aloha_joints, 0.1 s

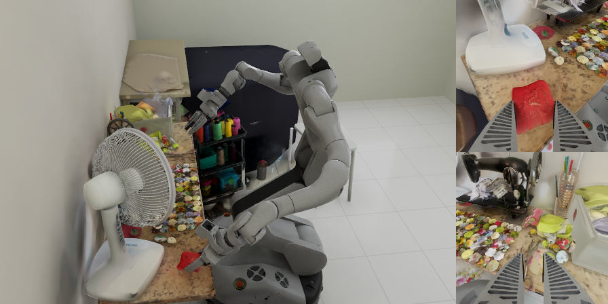R joints -98 -41 31 -144 56 -69 2, 333 -276 128, 72 27 -64, 35 -94 0, 37. L joints 85 72 -16 -80 -29 27 -62, 357 517 65, 50 -36 -79, -59 -80 -1, 75. Base. Camera 364 1553 1238, -10 -82 -56, -99 12 0
[1.485, 1.256, -0.285, -1.389, -0.502, 0.477, -1.073, 0.62, -1.708, -0.712, 0.546, -2.514, 0.974, -1.197, 0.033, 0.31, 0.000, 0.000, 0.000]

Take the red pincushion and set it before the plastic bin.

[1.512, 1.271, -0.301, -1.477, -0.513, 0.503, -1.079, 0.57, -1.706, -0.736, 0.547, -2.503, 0.975, -1.197, 0.065, 0.65, 0.000, 0.000, 0.000]
